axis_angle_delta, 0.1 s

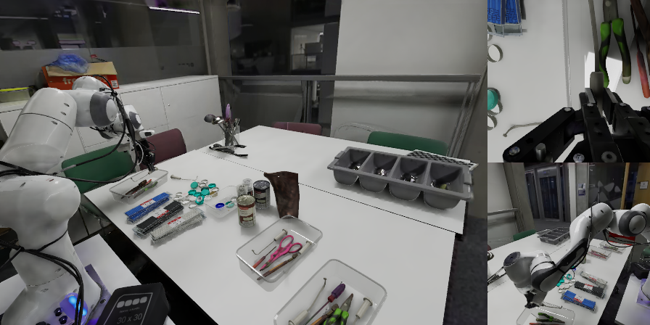R 510 493 100, 5 -25 -97, -23 94 -26, 14. Camera 27 -674 627, 65 64 -41, 68 -73 -7

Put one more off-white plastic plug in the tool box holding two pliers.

position: 0.3 0.0 -2.9; rotation: -0.06 -0.49 -0.87 0.2; gripper: 0.0
